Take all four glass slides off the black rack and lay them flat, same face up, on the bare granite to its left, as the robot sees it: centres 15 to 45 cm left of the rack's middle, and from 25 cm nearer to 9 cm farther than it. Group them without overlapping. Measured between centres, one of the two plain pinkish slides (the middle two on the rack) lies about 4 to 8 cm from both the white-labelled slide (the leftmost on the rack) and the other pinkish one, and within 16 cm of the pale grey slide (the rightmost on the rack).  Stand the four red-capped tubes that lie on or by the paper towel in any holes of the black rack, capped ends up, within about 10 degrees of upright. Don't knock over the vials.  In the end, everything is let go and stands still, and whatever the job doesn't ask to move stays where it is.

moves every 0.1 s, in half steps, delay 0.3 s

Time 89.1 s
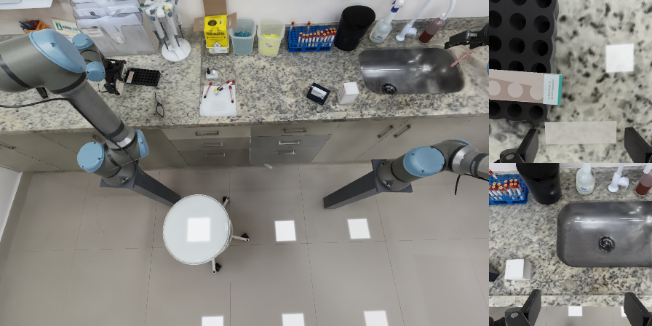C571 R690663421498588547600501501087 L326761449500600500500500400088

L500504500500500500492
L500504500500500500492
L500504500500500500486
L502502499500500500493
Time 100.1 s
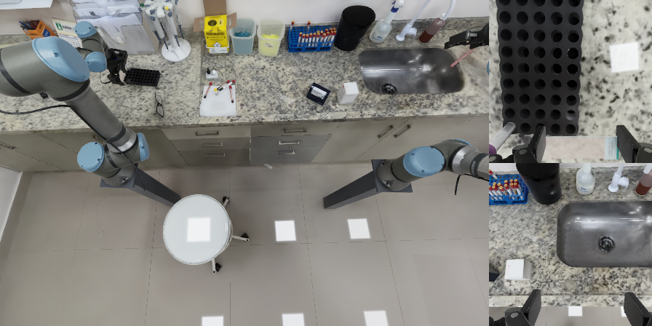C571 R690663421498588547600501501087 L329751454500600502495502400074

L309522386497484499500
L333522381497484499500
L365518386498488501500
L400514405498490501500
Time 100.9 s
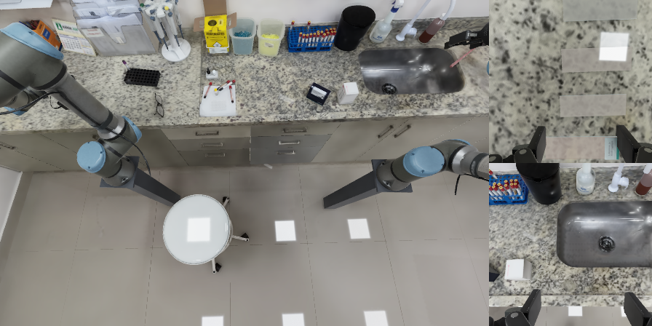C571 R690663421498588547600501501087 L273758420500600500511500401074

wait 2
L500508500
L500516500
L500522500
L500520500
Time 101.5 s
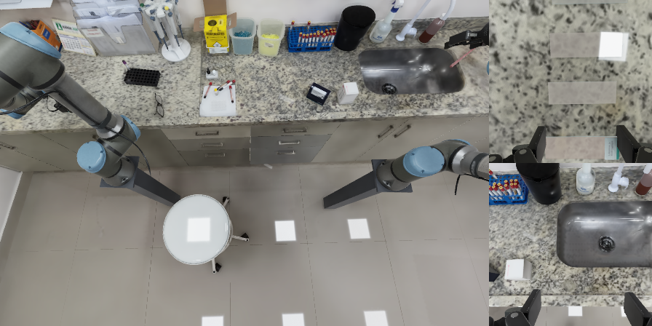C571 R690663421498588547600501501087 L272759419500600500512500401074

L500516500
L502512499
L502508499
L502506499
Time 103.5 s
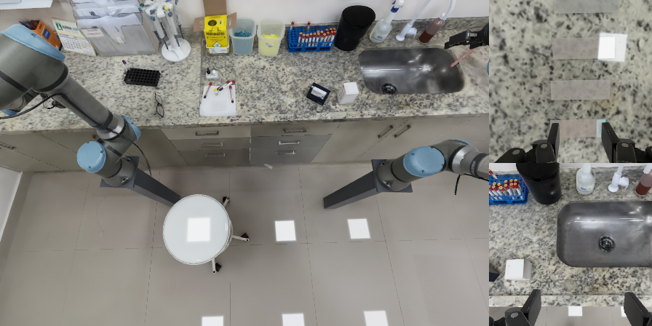C571 R690663421498588547600501501087 L272752419500600500512500401037

hold
hold
hold
L503496507500502500500
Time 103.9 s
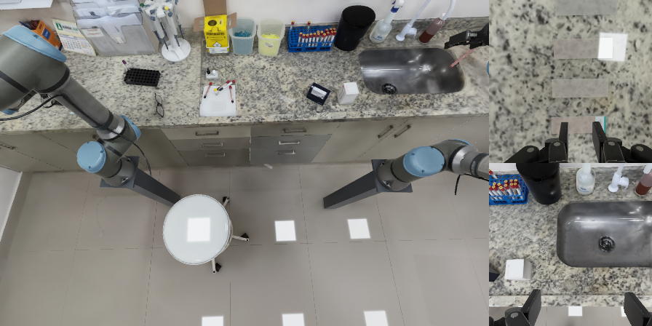C571 R690663421498588547600501501087 L272751419500600500512500401028

L520492529497510497500
L546486560495524493500
L576482589492538490500
L607474607491548488500
L640468620489556487500
L671460625486562486500
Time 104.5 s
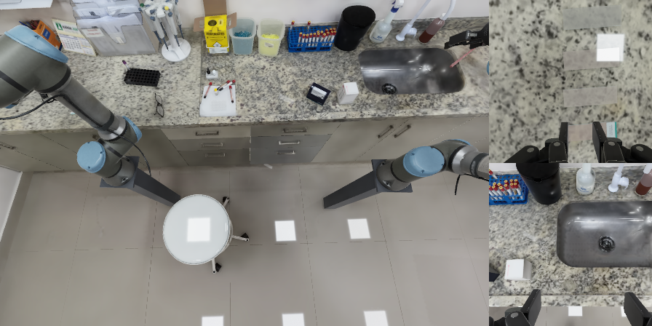C571 R690663421498588547600501501087 L278748427503600498499498400028

L702456621484568487500
L725450608482572486500
L744448585480574486500
L756446560479574489500
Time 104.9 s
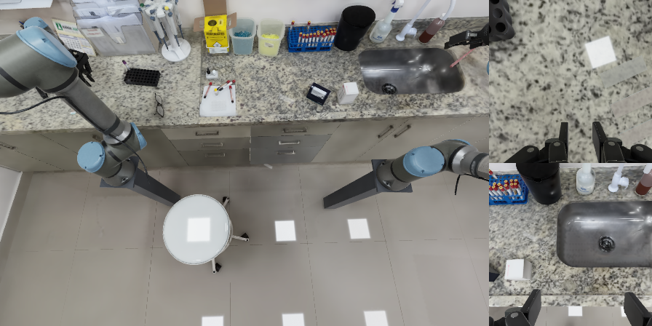C571 R690663421498588547600501501087 L307741449509599487462491408028

L758446531479572491500
L748446505480568493500
L727448485480562493500
L700454469483554496500
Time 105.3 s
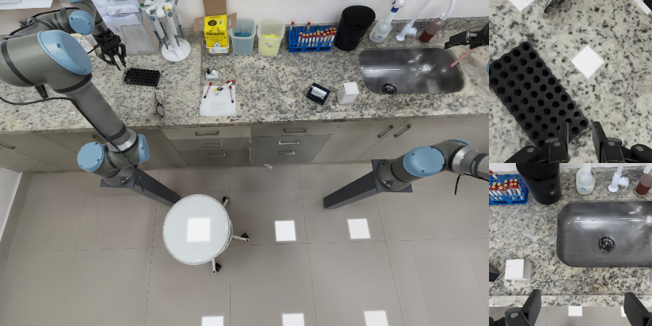C571 R690663421498588547600501501087 L352731462506596471425486436028

L666462463486544497500
L624472466490532497500
L574484476493520498500
L532494488496510500500
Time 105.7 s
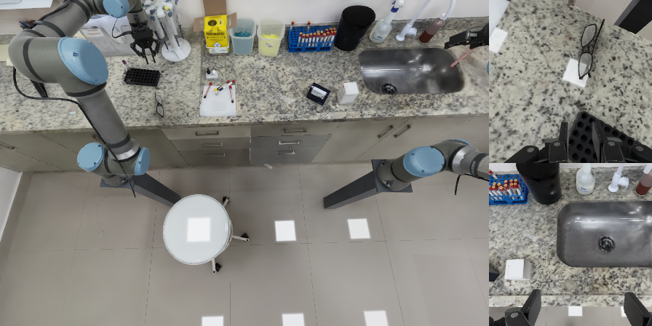C571 R690663421498588547600501501087 L390722457497592460407483468028

L509500496
hold
hold
hold
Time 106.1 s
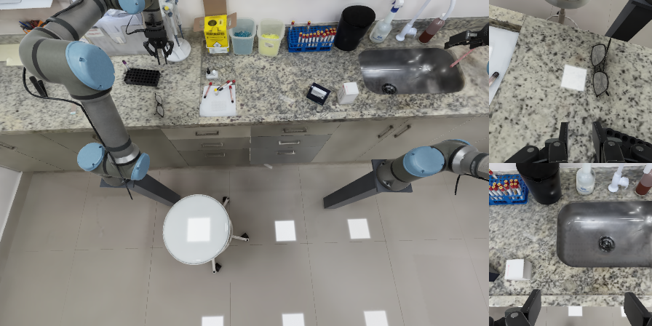C571 R690663421498588547600501501087 L399720454494590458404483477028

hold
L527510509501508497500
L597532530500530489500
L689566546497558480500
L752594539495576474500
L755602513493574477500
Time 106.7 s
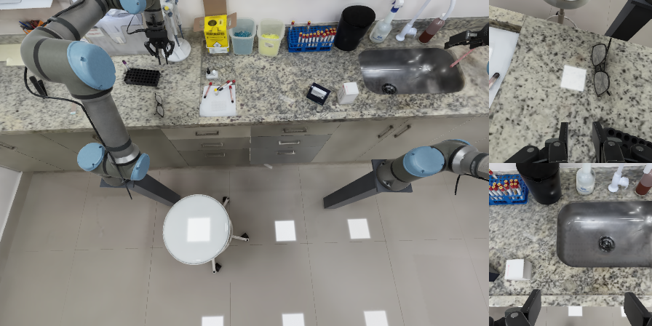C571 R690663421498588547600501501087 L404722456493591458403485482028

L686578494496552482500
L592540493497524493500
L522512496499506498500
hold
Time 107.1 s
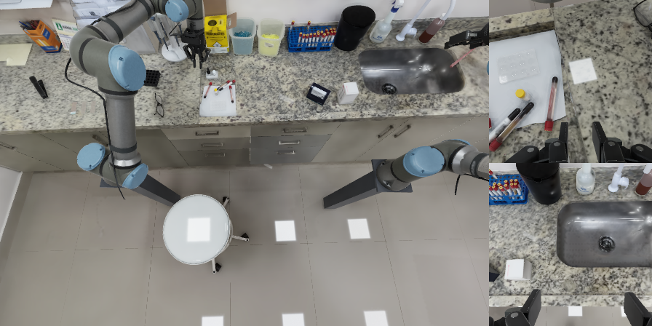C571 R690663421498588547600501501087 L447738461488591459403499526028

hold
hold
hold
L500534489
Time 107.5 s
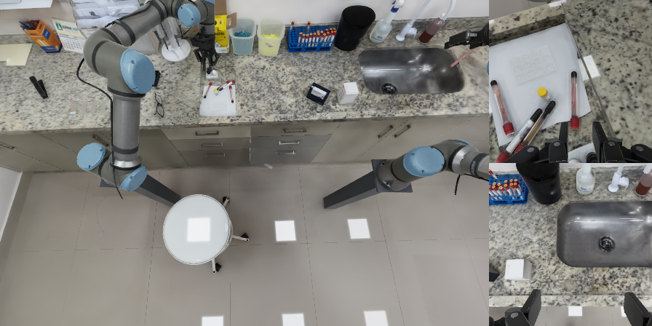C571 R690663421498588547600501501087 L449740460488590459404500528028

L495594465
L492618452
L495578465
L500520489
L503496501
hold
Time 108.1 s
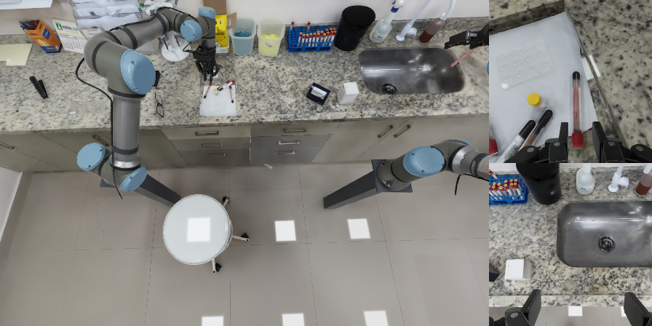C571 R690663421498588547600501501087 L448756454488590459404500528028

hold
L499506496
L497516493
L496520491
L499518492
L499518492
L499516492
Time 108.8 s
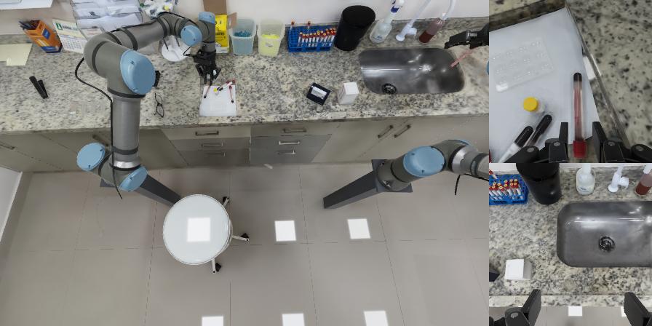C571 R690663421498588547600501501087 L448758453488591459404500528028

L497516493
L497516493
L498512494
L499508496
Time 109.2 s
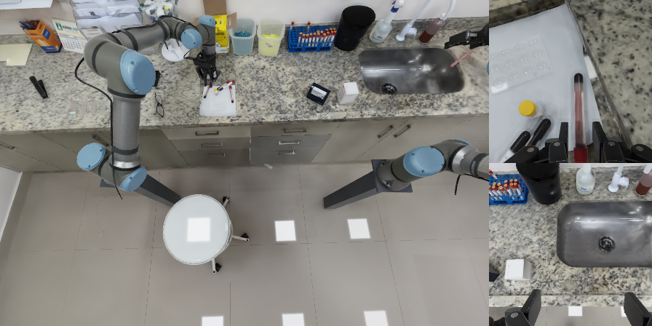C571 R690663421498588547600501501087 L448761452488591459404500528028

L499504498
L499504498500502500472
L499504498500502500472
L499504498500500500472
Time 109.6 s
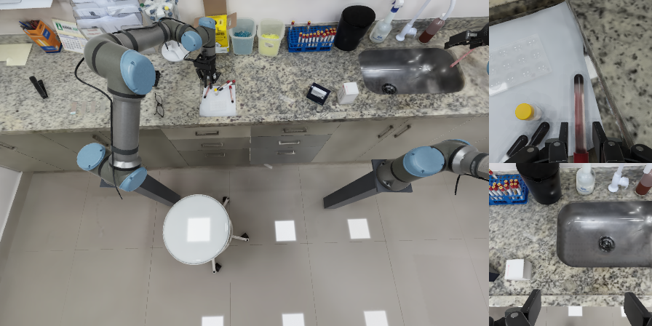C571 R690663421498588547600501501087 L448762451488591459404500528028

L500504500500500500487
L500502500500500500491
L500502500500500500491
L500490500500500500491
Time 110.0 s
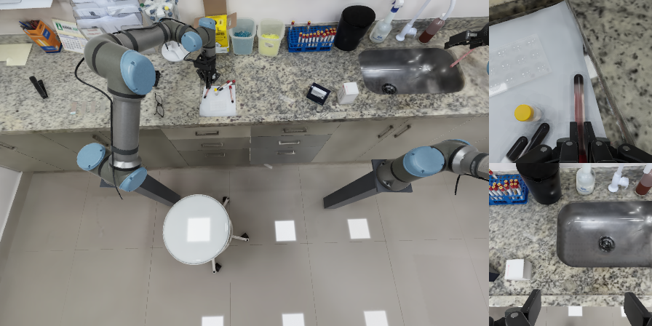C571 R690663421498588547600501501087 L448762451488591460404500528010

L500478500
L500466500
L501466502
L501478502
L501490502
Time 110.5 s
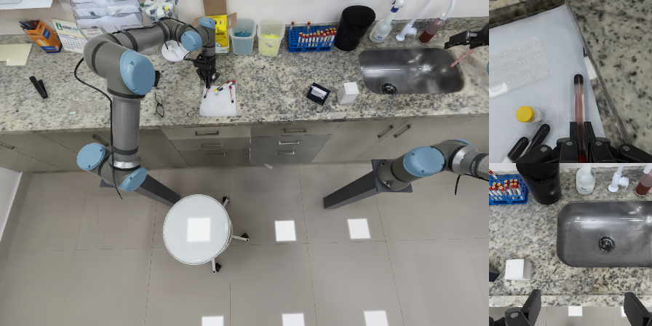C571 R690663421498588547600501501087 L448760451488590459404500528010

L501496502
hold
hold
hold
